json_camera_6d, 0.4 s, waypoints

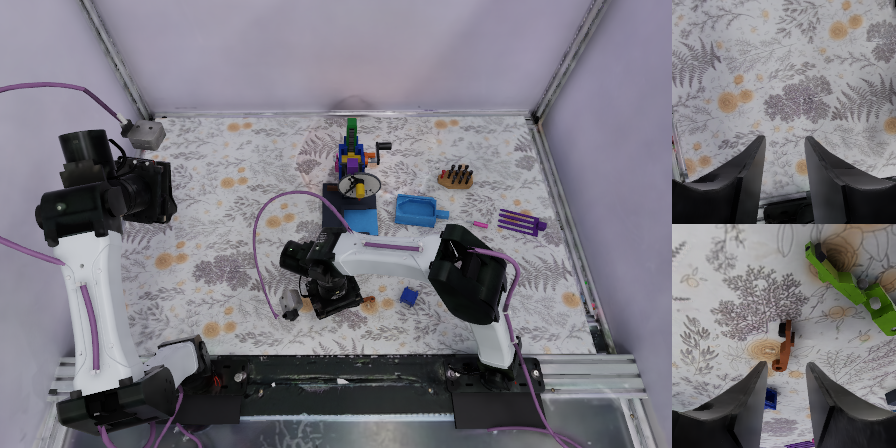R 31 165 963, 5 52 85, -38 -78 50, 31. L -308 -36 776, 12 -23 97, 99 14 -9, 30. Camera 958, 0 -51 -86
{"right": {"position": [0.031, 0.165, 0.963], "rotation": [-0.923, 0.349, -0.161, -0.381, -0.777, 0.501], "gripper": 0.031}, "left": {"position": [-0.308, -0.036, 0.776], "rotation": [0.110, -0.964, -0.242, 0.987, 0.136, -0.091], "gripper": 0.030}}

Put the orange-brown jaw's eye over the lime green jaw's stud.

{"right": {"position": [0.027, 0.160, 0.950], "rotation": [-0.935, 0.308, -0.179, -0.356, -0.807, 0.471], "gripper": 0.031}, "left": {"position": [-0.307, -0.036, 0.776], "rotation": [0.110, -0.964, -0.241, 0.987, 0.135, -0.091], "gripper": 0.030}}
